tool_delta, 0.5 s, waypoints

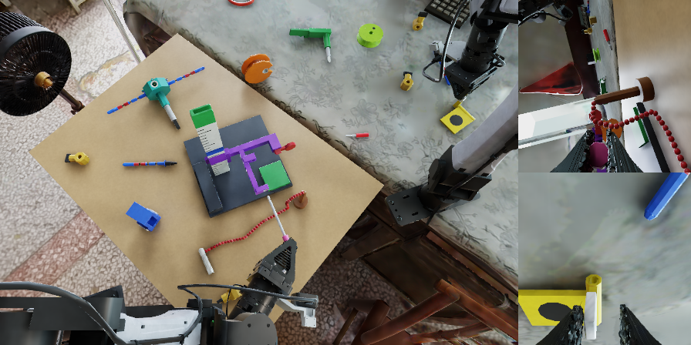R 475 658 464, 22 96 -15, 83 -11 55, 25. L 45 625 96, 52 19 83, -25 97 -6, 11. Camera 709, -2 93 37, 100 2 0

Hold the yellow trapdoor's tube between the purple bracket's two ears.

R497495507501499499499 L500500500500500500489
